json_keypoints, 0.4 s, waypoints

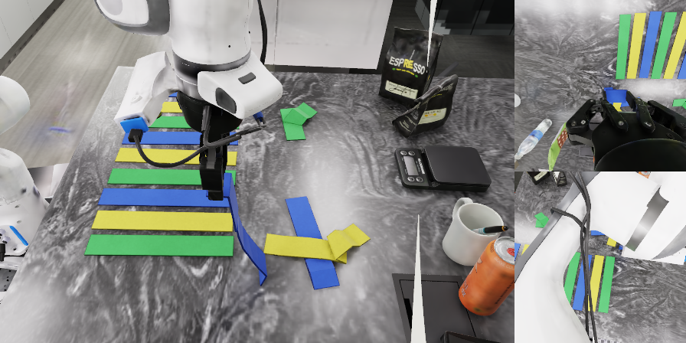R 479 -317 258, -3 1 -100, 15 99 0, 49. Camera 472 -766 711, 11 71 -70, 99 -14 1
{"arm": {"points": [482.3, -318.0, 377.8, 474.0, -351.4, 257.7, 484.5, -283.0, 258.0]}}

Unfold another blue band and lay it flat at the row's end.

{"arm": {"points": [405.0, -302.5, 337.9, 402.6, -317.8, 218.0, 407.0, -288.6, 217.8]}}
